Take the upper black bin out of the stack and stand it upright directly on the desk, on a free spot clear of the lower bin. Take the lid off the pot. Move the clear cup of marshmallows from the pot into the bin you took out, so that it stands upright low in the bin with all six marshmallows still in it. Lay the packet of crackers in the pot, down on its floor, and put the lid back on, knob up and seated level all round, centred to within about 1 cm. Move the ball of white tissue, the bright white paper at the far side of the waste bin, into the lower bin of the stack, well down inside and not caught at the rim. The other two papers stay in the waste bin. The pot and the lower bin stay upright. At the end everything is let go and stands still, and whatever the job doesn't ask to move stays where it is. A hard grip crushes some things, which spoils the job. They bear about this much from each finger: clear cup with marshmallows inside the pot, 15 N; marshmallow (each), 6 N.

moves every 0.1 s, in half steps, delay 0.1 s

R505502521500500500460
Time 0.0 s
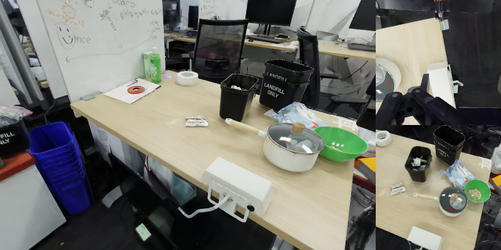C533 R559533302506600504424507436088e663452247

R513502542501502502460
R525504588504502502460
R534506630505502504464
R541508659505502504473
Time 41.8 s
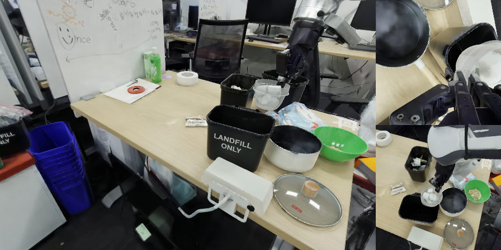C533 R565556383470594481413465464007e630446295

R430464466503592490500
R437468469503590490500
R446474475505588489500
R460482481505582489500
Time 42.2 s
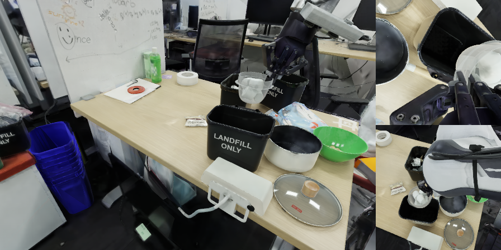C533 R555551379468595498405469506007e632444286

R471490486503576490500
R474494487504564492500
R473498489503554493500
R468514489501536494500
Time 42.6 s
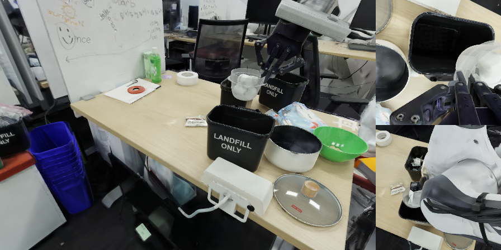C533 R550550377473596510411471536007e632443282

R462530488499522496500
R471538493500512497500
R478544500500506497500
R483536504
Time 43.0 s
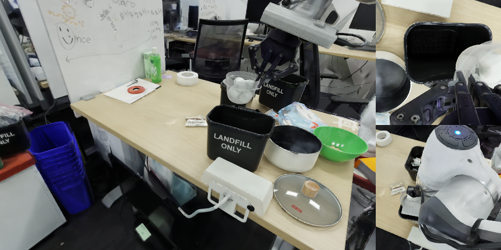C533 R547553375474596513415471543007e631443282

R486524505
R485512503
R485506503
R485504503
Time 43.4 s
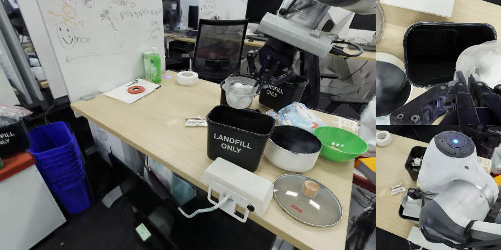C533 R547556376475596513415472544007e630444284

R485504503
R488502504
R489500505
R495498506
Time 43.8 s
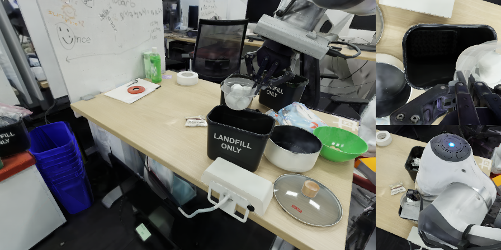C533 R546556375476596513415472544007e630444284

R496498505
hold
hold
R504500499
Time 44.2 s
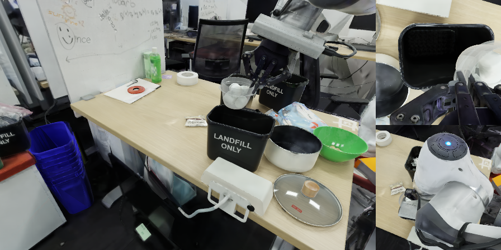C533 R545556376475596513415472544007e629444286

R505500497
R505500497
R505500497
R505500497
R505500497
R505500497
R505520497
R505540497498500497500
R503572498
R500598500498500497500
R496612505499500496500
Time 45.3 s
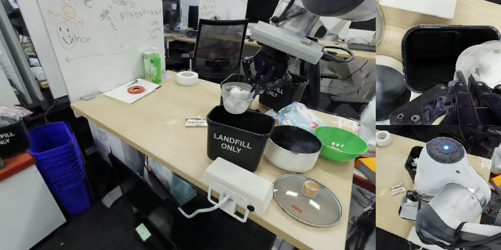C533 R546563375477597511414475545007e627445289

R492618506
R487610506500500493500
R483602504497502492500
R482588505497502492500
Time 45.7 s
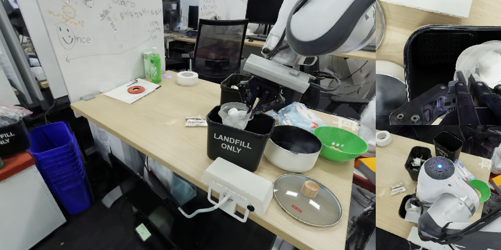C533 R547580375482598508413480545007e621448298

R479578512497502492500
R481568515499500491500
R483564517498500490500
R483556514497500492500
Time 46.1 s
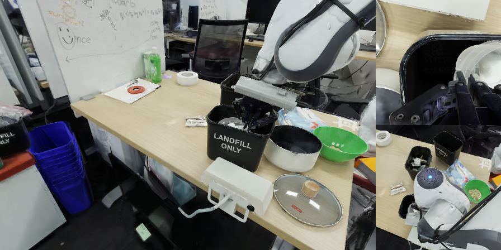C533 R546590375488599506412487546007e616452305

R485550513497502492500
R488544511497502492500
R491538509498500494500
R492536506
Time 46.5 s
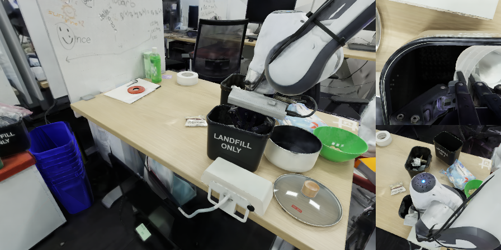C533 R545597376491600504412490546007e612455310

R493534505498500497500
R493532505499500496500
R492532506
R492522506
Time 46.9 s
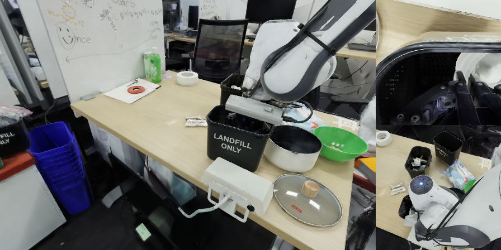C533 R545601376494600503411493546007e610457312

R492514506
R492508506500502500513
R493506507500502500513
R493506505500500500510
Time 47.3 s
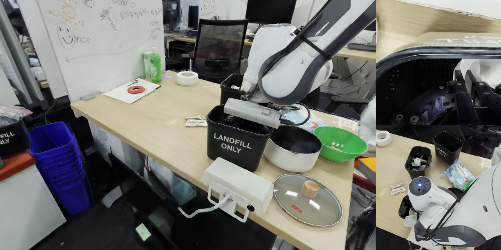C533 R545602376494600503412493546018e608458313

R495506503
R496504501
hold
hold
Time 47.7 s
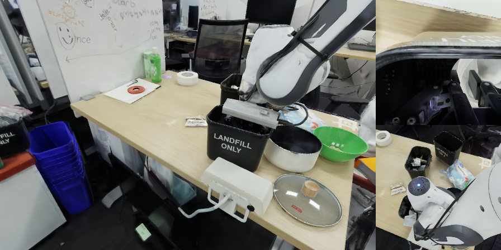C533 R544603376494600503411494546020e608459314

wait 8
R507480495
R512460489
R512434489
R514412488
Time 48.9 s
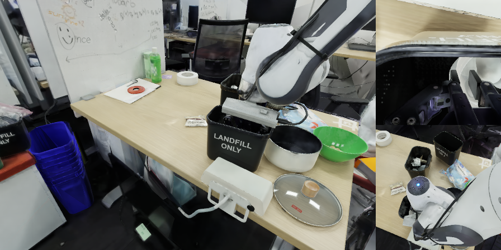C533 R544601377494600503411494546020e609457312

R514380488
R514356485
R514336485
R514326485
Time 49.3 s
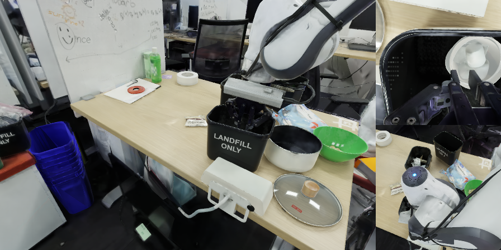C533 R544584377495600503412494547020e615452304

R496342512501504502479
R480364541500510503479
R456436587500522503482
R435502623497532502492
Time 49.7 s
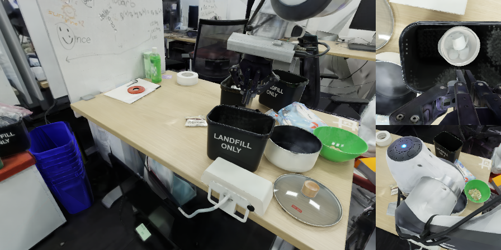C533 R542560381493600505414491550000e619449299

R423558649494536502500
R414592663494538502500
R410602668496538501500
R407598670496538501500
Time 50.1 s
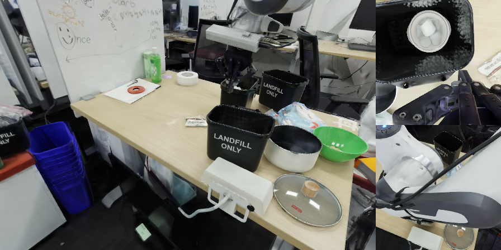C533 R532567401492600505425490565000e610458312

R405588669497538502500
R404582667498540501500
R412586650500538503500
R417594633500536503500
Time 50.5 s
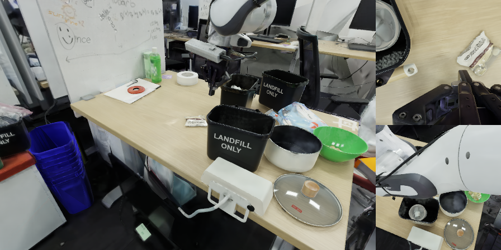C533 R521579422492600506438490578000e598478328

R435610602500524503500
R449622577500516503500
R465624551500508503500
R478618535500506503500
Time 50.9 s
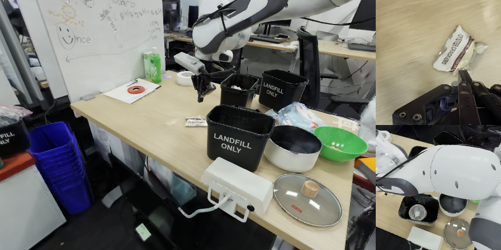C533 R514595433493600506445491583000e591498337

R487590524
R489564520
R491532519
R491512519502504503500
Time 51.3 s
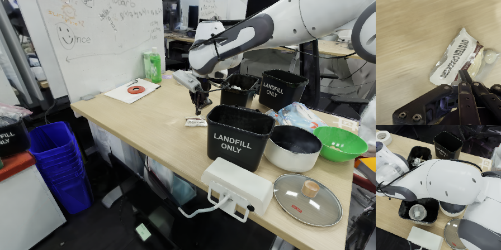C533 R513608434493600505445492583000e589510339

R494504516502504503500
R496502512
R500504510
R501506509
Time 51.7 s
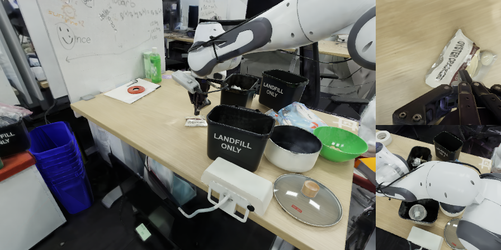C533 R512607435493600506446491583000e589512339

R503506508
R502506506
R500504503
hold
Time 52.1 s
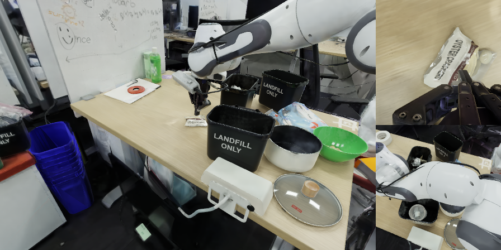C533 R512608436492599507447490584000e589513340

hold
hold
hold
hold
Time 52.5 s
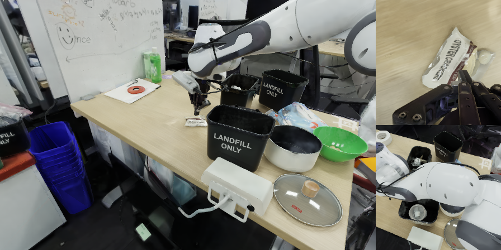C533 R512608436492599506447490584000e589514340

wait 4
R498508501
R493518505
R493524505
R492530506
R500526500
R508520494
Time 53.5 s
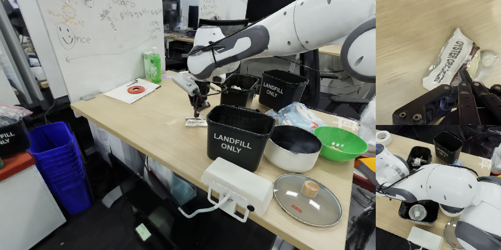C533 R512612436493600506447491584000e589516340

R518510487
R526504482
R535498473
R544494465
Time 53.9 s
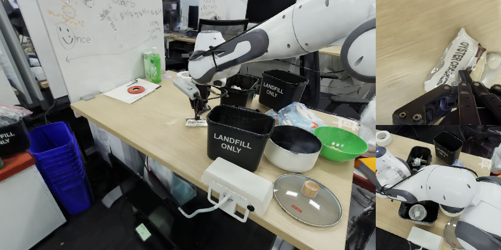C533 R513614435492600506447491584000e589514340

R550492460
R552492456
R550492456
R546492458
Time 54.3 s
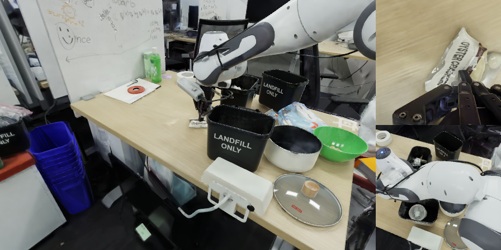C533 R518614432493600506449491585000e590506339

R536492465
R527492472
R520494479502494503500
R513494484502494503500
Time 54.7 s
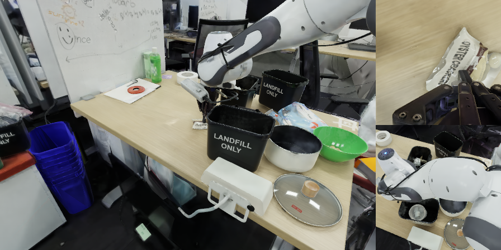C533 R521614430493600506449492586000e591500338

R512494486502494503500
R513498484
R513508481
R513516481
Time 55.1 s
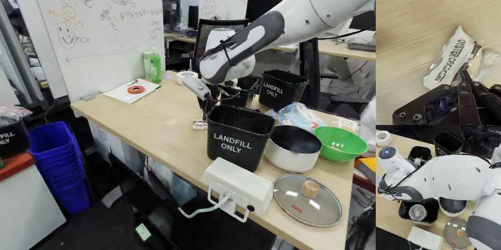C533 R521610430491599508447489584000e592498337

R509520484
R503516490
R498510497
R496502501
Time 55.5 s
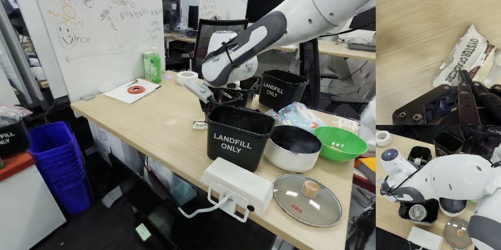C533 R523613428492599506447490584000e592496337

R493500505
R496500505
R496500505
R496498505
R496500505
R496500505
R496500505
R498500504
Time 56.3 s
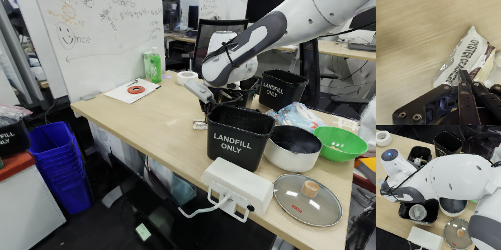C533 R523613428491599506447490584000e593496337

R498502504
R498504501
R500504500
R500484497
R502460496
R499454498496518501540
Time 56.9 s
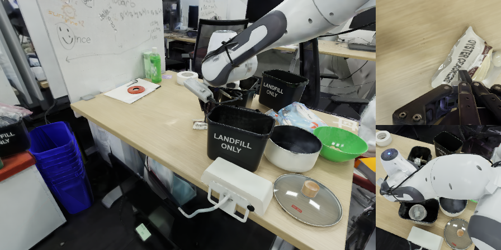C533 R522611428491599507447489584000e593496337

R497450500492534499540
R499460498489544498540
R500472500489544498540
R500484500490538497540
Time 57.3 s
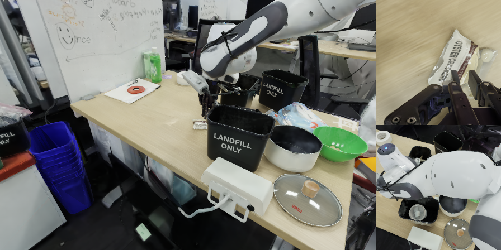C533 R520606429489599505461492592028e593495337

R500492500492534496540
R497500502491540494540
R493504507489550495540
R490516510489548495533
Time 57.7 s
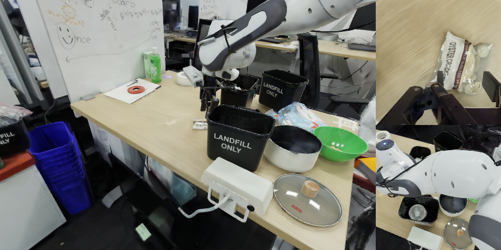C533 R520604429489599501479497598064e592497337

R485526513492544496524
R486534515497530495515
R486540515498518494506
R491530511500510493500
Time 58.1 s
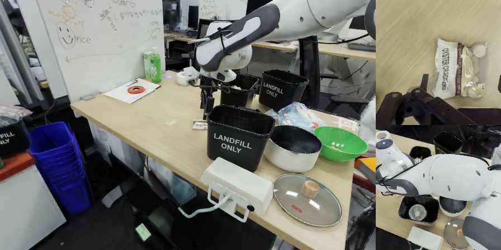C533 R518608431489599499495500600088e591503339

R493518507501508494500
R496506505501506494500
R498498501501504494500
R500494500501504494500
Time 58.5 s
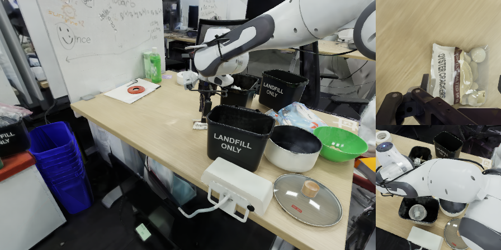C533 R517611432489599499496500600088e590507339

R502496499501504494500
R502498499499504496500
hold
hold
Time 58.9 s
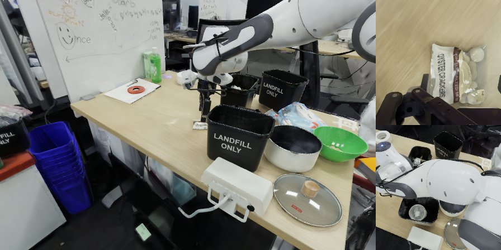C533 R517610432491600499498501600088e590508339

R503502500
hold
hold
hold
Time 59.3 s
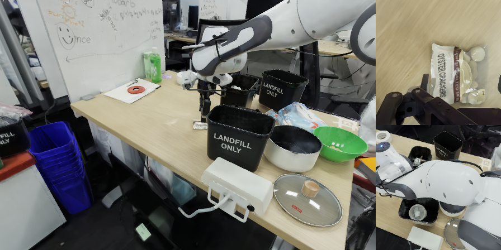C533 R518611432491600499499501600088e589509339

hold
R498514504
R494530509501502504500
R494544509
R494552509
R495548511
R495542513
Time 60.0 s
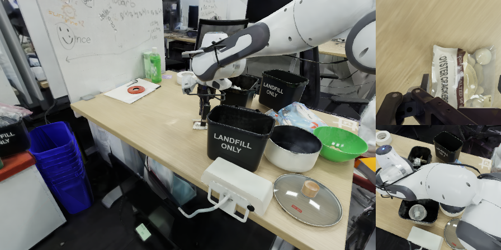C533 R518617431492600498499502600088e589512340

R493528515503500505500
R491514516503500505500
R491506516503500505500
R493500515503500505500
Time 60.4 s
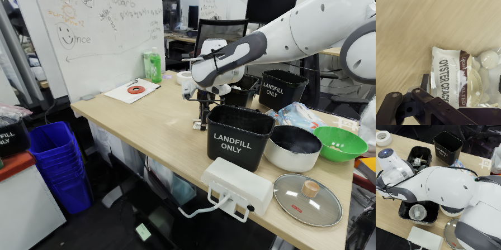C533 R517620431492600498499502600088e589516340

R494500512
R495502511
R496502508
R496504505
